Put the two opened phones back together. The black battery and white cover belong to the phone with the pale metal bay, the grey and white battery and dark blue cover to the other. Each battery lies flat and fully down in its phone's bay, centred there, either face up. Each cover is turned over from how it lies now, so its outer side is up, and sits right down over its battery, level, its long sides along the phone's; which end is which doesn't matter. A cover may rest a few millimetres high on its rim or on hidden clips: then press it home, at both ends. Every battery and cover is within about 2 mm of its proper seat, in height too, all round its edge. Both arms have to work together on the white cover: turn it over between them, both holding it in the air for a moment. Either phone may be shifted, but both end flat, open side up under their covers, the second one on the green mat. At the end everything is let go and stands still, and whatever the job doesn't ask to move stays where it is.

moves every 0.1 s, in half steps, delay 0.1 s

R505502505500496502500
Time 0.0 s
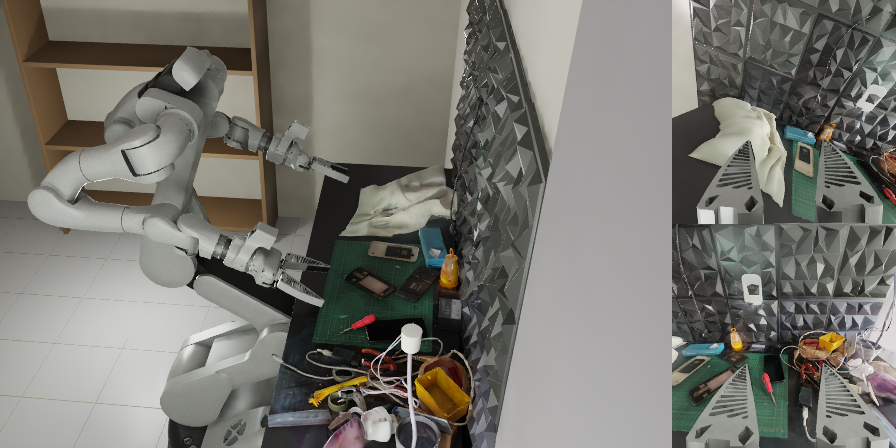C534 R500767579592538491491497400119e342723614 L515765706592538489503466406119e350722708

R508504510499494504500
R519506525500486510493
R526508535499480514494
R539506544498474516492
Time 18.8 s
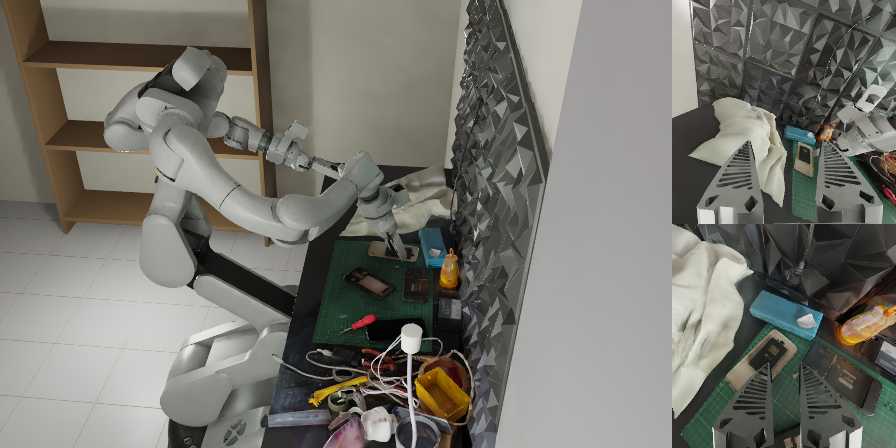C534 R549803660537591516542499409048e480720578 L515765706592538489503466406119e350722708

R528468513500552490500e560354517
R527466523501548488500e550378547
R519470533500540490500
R507478537502532492500
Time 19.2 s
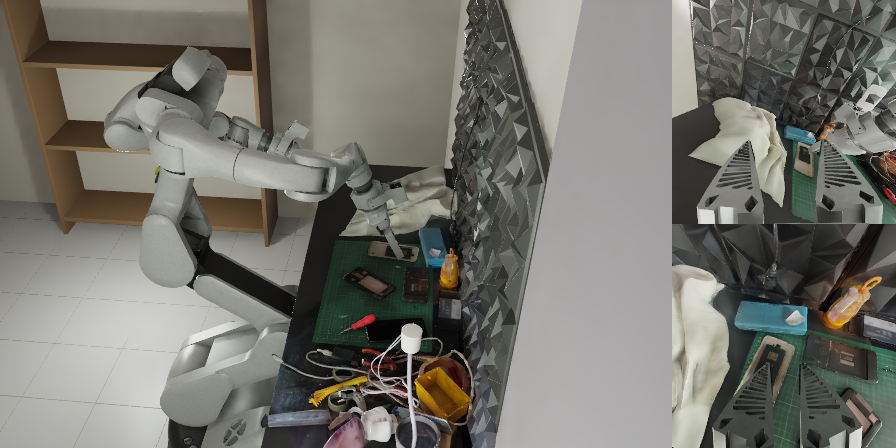C534 R550801664543590503510499400048e489700582 L515765706592538489503466406119e350722708

R503490523501520496500e514456553
R503496515499518498500e509470547
R504496517499518496500
R498502516500516498500
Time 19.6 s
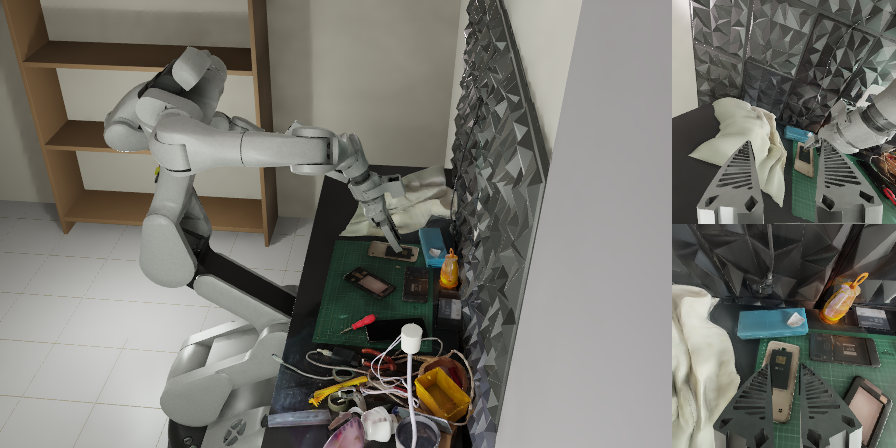C534 R550800668546589497495499400048e491693592 L515765706592538489503466406119e350722708

R494506509500514500500
R495504503500512500500e501484529
R497502505500512500500e501486529
R502498511500512498500
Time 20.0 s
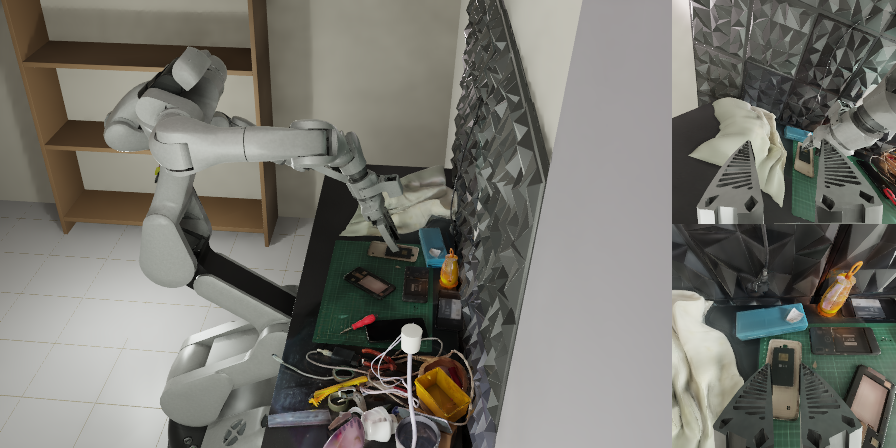C534 R549801669545589493486499401048e491693598 L515765706592538489503466406119e350722708

R500502510500512498500
R495506503500508500500
R494506501
R495504497
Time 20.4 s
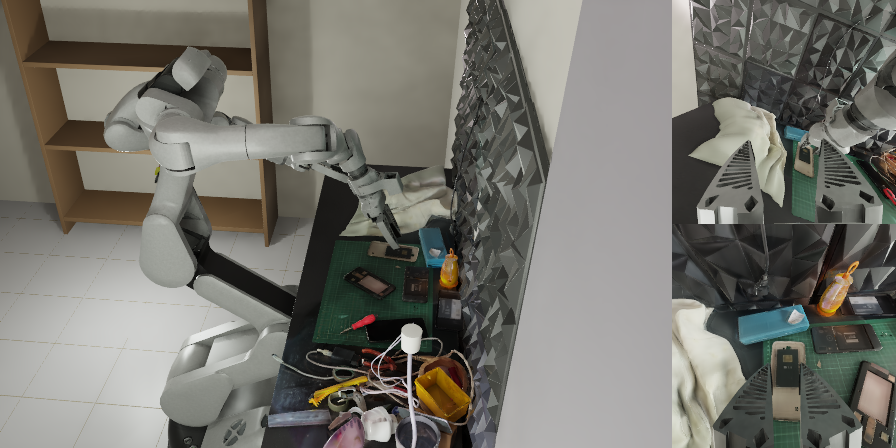C534 R550801671546588492481500402048e491693601 L515765706592538489503466406119e350722708

R495504495
R497504495
R497502497
hold
hold
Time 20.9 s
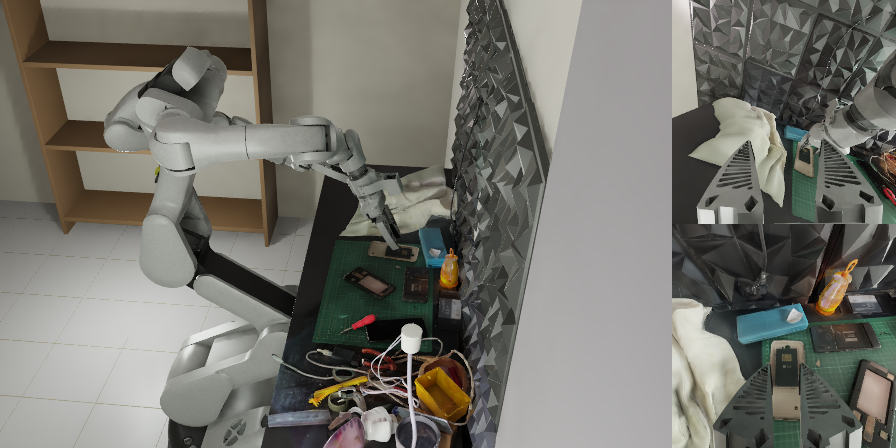C534 R549801671545589491481500402048e491693601 L515765706592538489503466406119e350722708

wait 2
R505510497
R509518496498502500500
R506514499
R503512503
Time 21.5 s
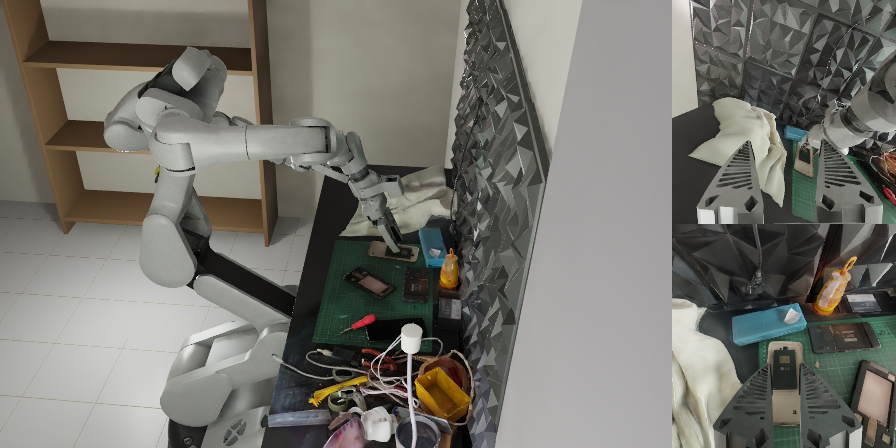C534 R550803670545589490479499402048e491694602 L515765706592538489503466406119e350722708

R504514499
R504514501
R503510503
R503508503
